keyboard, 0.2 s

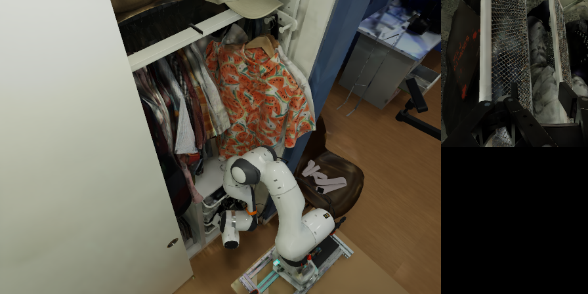R 40 1542 698, -5 51 86, 37 81 -46, 50. Camera 1409, 0 81 58, 100 0 0

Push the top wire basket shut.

> a6 r1 w7 x1
